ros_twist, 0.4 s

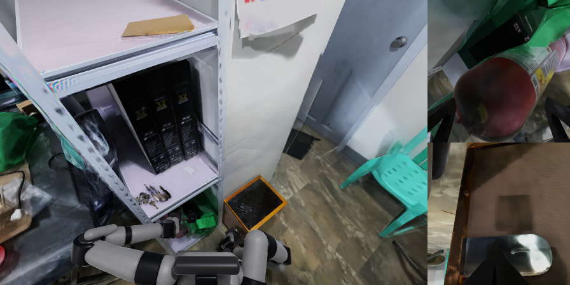R 261 -170 220, 25 -50 -83, 88 47 -1, 0. L 302 185 523, 58 2 -82, -82 2 -57, 89. Camera -88 -32 1579, 64 2 -76, 1 -100 -2

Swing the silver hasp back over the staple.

right_twist: {linear: {x: -0.012, y: 0.056, z: 0.053}, angular: {x: 0.00, y: 0.04, z: -0.04}}
right_gripper: {position: 0.031}
left_twist: {linear: {x: 0.000, y: 0.000, z: 0.000}, angular: {x: 0.00, y: 0.00, z: 0.00}}
left_gripper: {position: 0.089}
